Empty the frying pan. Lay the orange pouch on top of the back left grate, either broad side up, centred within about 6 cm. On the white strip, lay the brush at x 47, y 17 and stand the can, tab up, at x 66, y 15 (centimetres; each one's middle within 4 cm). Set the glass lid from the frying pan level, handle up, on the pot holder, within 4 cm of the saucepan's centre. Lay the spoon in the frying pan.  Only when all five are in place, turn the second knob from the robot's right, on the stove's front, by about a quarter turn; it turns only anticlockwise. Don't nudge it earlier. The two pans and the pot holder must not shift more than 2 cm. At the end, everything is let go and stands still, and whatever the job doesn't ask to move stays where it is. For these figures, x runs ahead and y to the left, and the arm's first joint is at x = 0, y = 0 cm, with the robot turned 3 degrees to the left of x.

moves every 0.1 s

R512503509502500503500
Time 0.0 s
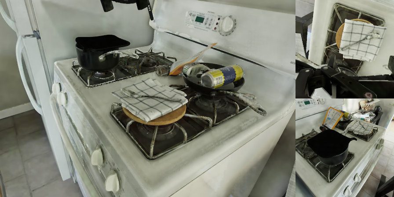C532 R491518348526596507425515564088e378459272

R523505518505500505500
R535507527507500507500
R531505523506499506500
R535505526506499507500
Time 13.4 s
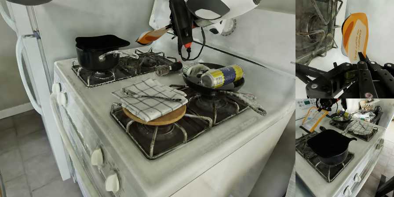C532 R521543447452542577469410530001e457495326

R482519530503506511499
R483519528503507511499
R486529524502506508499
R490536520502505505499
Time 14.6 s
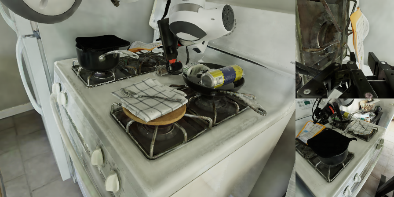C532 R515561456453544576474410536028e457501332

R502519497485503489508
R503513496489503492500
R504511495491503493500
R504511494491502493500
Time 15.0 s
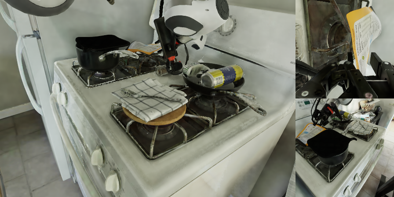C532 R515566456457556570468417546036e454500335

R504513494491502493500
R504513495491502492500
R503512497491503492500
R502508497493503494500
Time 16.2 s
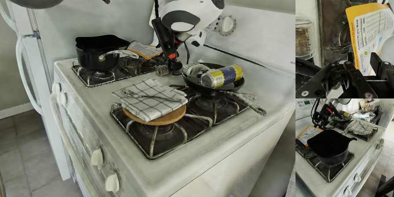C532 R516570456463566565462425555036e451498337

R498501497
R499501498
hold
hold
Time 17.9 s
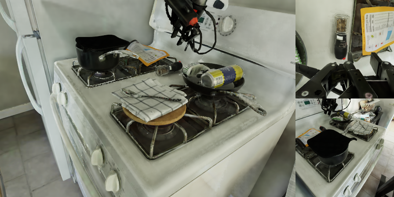C532 R529551432479587545447451569036e447487331

R517493466482494487500
R518489463481494487500
R517487464482495487500
R515488468484495489500
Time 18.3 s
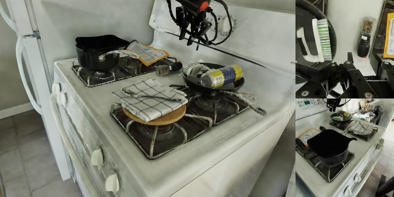C532 R537548420493596526437475574036e444485331

R511491474487496491500
R506495483491497495500
R504497486492497496500
R503499487492497496500
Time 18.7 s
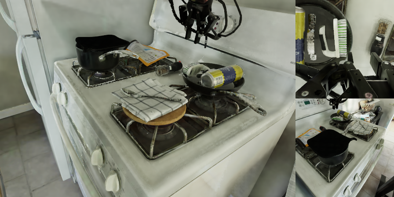C532 R541546414501598518434488574036e443483331

R502499488492497497500
R500499489493497497500
R499499490494497498500
R499499491494497498500
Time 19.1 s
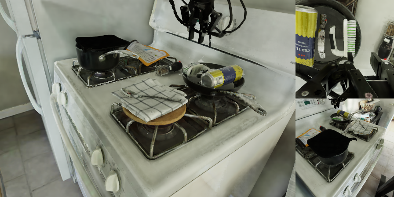C532 R543545411506599512433495574036e442483331

R499499491494497498500
R499499491494497498500
R497501493496497500500
R495502496497497501500
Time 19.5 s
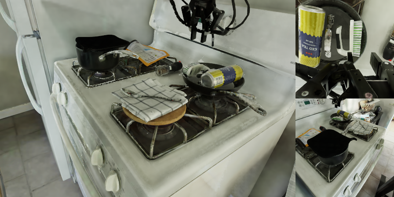C532 R544544408509599509432499574036e441482331

R495502497498498501500
R495502498498497501500
R494502499498497501500
R495502500498497501500
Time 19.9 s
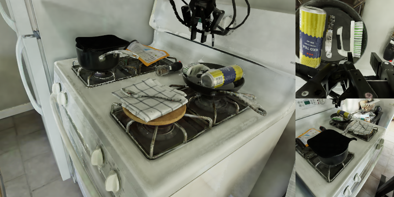C532 R544544408509599508432500573036e441482331

R495502500498498501500
R497502499
hold
hold
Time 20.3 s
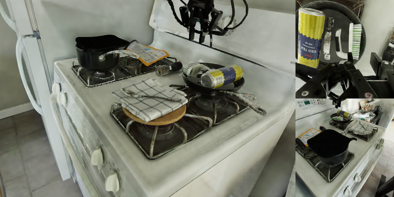C532 R542544408508599507431500572036e441482331

hold
hold
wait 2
R501515502
R502530503
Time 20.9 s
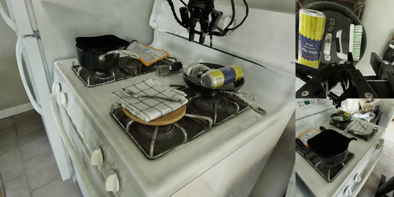C532 R542546407507600506431500572036e441482332

R504541505
R505536506
R506534507
R506528508502499499500
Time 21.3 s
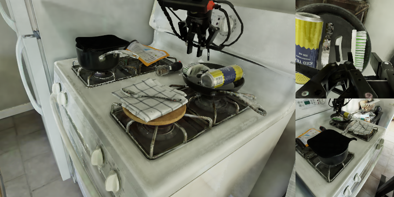C532 R542556407506600505431501572036e441483333

R505525508503499499500
R505520508503499499500
R505518508503500499500
R505516509503500499500
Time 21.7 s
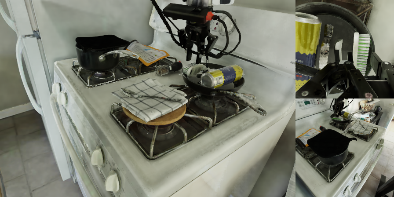C532 R543562407506600504430501572036e442485333

R505514509503500499500
R505513509504500499500
R505513509504500499500
R505513508504500499500
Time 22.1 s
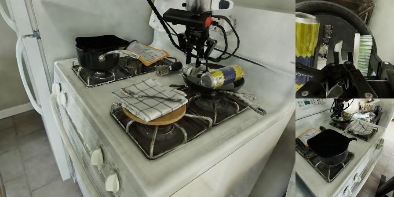C532 R543565407506600504430502572036e442485334

R505512508503501499500
R504509508503501499500
R504507508504501499500
R504504508504501499500
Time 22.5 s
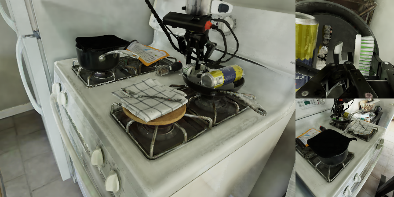C532 R543567407507600504430502572036e442486334

R504503508504501499500
R504503508504501499500
R503503508503501500500
R502503507503501500500
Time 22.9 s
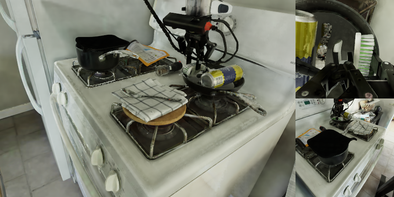C532 R544568408508600505430502571036e442486334

R502502505
R502501503
hold
hold
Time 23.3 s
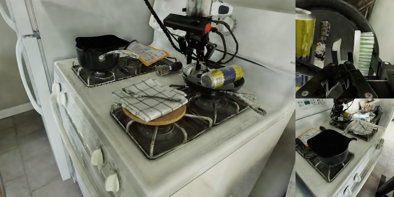C532 R544568409507599507431500572036e443486334

hold
hold
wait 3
R500500500500500500464
R500500500500500500464
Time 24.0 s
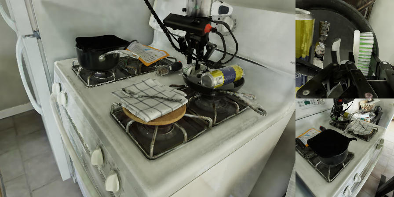C532 R544568409507599507431500572027e443486334

R500500500500500500468
R500500500500500500477
R500500500500500500477
R500500500500500500477
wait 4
R498476500
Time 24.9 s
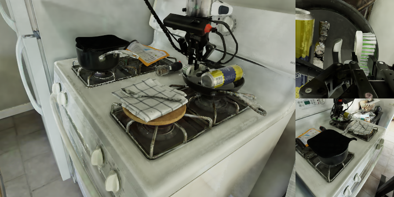C532 R544568409507599507431500572023e443486334

R495452500
R495453500
R494463497
R494479495
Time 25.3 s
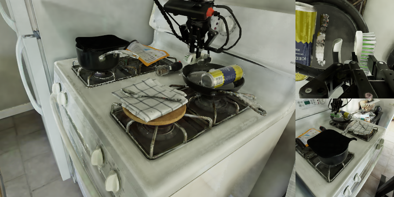C532 R544557411508599510431499572023e442484333

R495492494
R496498494497500501490
R497498495
R499497496
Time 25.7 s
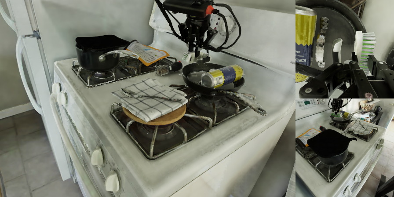C532 R543557410507599509431499572023e442484333

R500496496
R501497497
R500497498
hold
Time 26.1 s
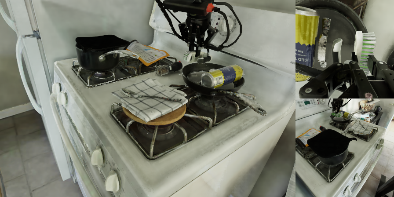C532 R543556410507599507431500572023e442484333

hold
hold
hold
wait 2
R482486497
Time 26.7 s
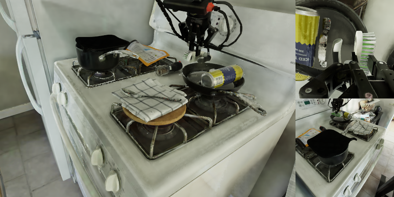C532 R543556410508599507431500572023e441483332

R464471494
R447460490
R436454486
R436462482
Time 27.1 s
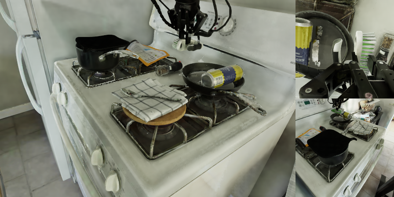C532 R531544409509599506431501572022e433475328

R440474479502501501490
R446484479
R449493480502501500490
R450496482503501498490
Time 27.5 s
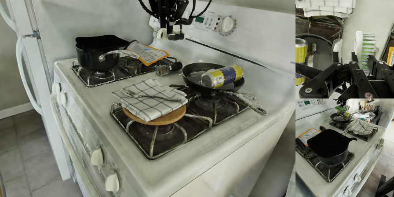C532 R515537404507600506432501573022e423465318

R450498485503501497490
R462500490503501497490
R462499490504501497490
R462499489504501497490
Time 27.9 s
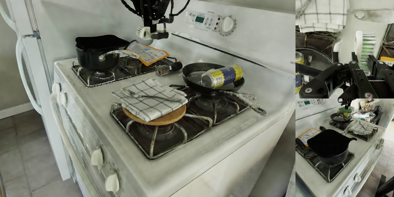C532 R503536400509599506433501574022e415460308

R457499488505501497490
R466499491504500497490
R463498490505501497490
R462498490505501497490
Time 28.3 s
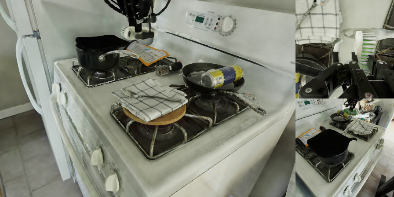C532 R492535397510599508434501575022e409457300

R457498489505501496490
R466498492504501497490
R464499491504501497490
R463499491504501496490
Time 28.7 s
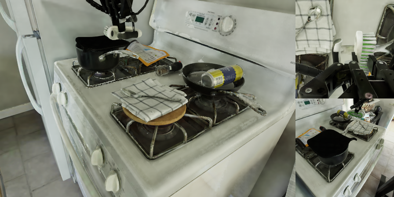C532 R480535394511599509435501576022e403455291

R460500490505501496490
R458508490505501496490
R458516490505501496490
R471515493504501497490
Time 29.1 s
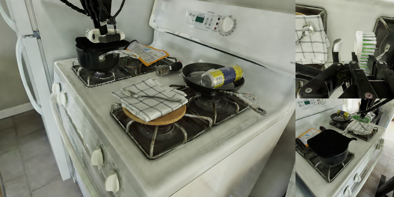C532 R469536391513599510436501576022e398455283

R480526496504501497490
R488534499504500498490
R493535501504500498490
R497540503503500498490
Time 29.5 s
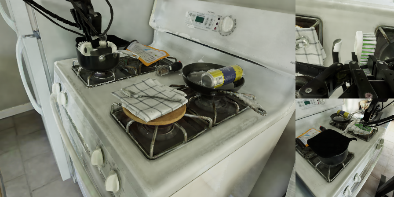C532 R463546388514598511436501577022e396456280

R500542505503500498490
R503545507503500498490
R504535508
R507536508
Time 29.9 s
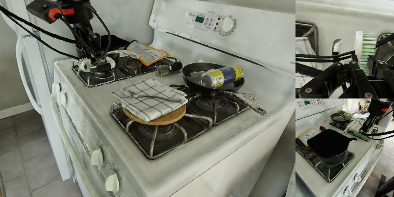C532 R462559388515598512436500577022e397456282

R510538509
R511539509
R512539509
R512534509
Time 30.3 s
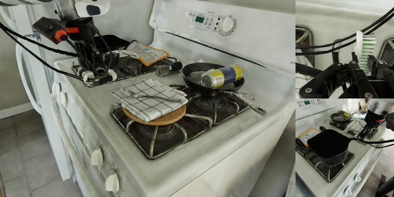C532 R463569389515598512436500576022e400455288

R512528509
R512523508
R511518508
R510515507
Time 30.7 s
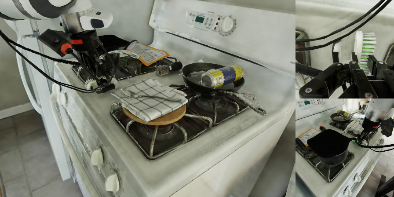C532 R464576390515598512436500576022e402455293

R509512506
R509511505
R508511505
R508511504
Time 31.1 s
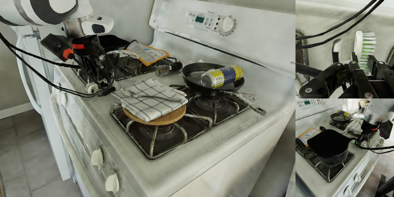C532 R464579391515598512436501576022e404456295

R508509504
R508507504502501499514
R508504504502501499514
R508502505502501499514
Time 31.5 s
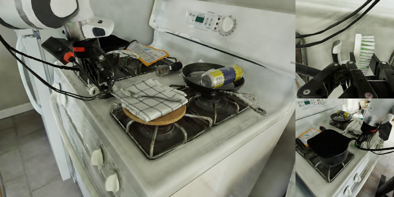C532 R464581391515598512436501576033e404456296

R508501505502501499507
R508501505
R507502504
R504502503
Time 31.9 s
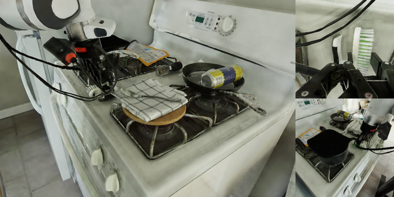C532 R466581391515598513436500577036e405456297

R502502503
R501500502
R500499502
hold
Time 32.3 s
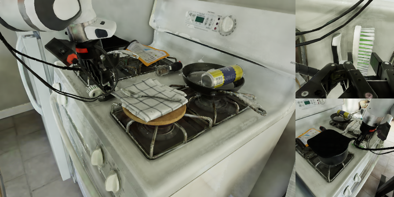C532 R466582392516598513436500577036e405456297

hold
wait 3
R498482498
R496463496
R495440493
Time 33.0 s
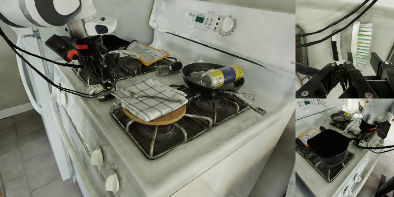C532 R467577393516598513436500577036e404456295

R493424490
R493417487
R492417485
R504431483
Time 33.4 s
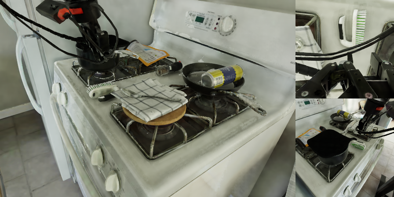C532 R468554391519597513438502578036e398455285

R516444482500498503500
R529464482500498503514
R536480484500498504514
R539489486500497504510
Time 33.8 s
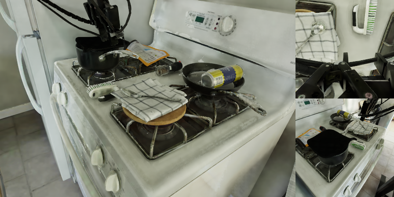C532 R476542386520597513438502579049e395456280

R527496491500497505500
R528497493500497505509
R530496494500497505509
R536494493500497504506
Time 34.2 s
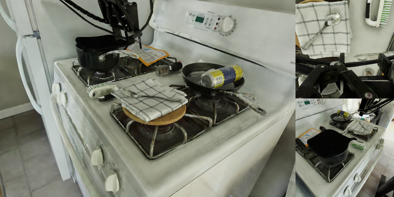C532 R488540381519597513438502578059e399455283

R529495495500497504500
R531496495500498505510
R533498496501498506510
R539498496502498506507
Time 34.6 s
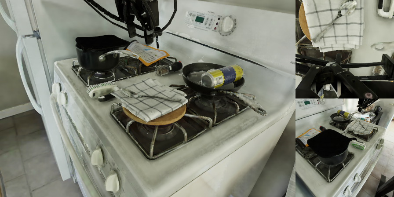C532 R500538378518597514438501579070e402455287

R530499498502498505500
R532501499503498506500
R534503501504498507500
R540504501506498508500
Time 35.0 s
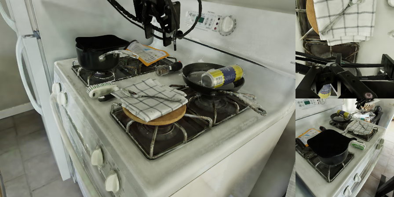C532 R511538377515597516439496579070e408456292

R532503502504498507500
R533506504505498508500
R534508507507499509500
R540509508509499510500
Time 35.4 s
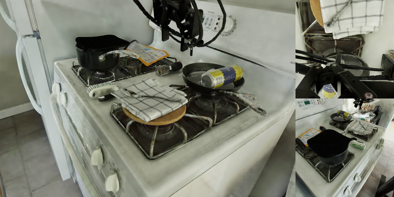C532 R521540376510597522441488580070e414458298

R534508506507499508500
R537509506507499508500
R538509509509499509500
R542509510510499510500
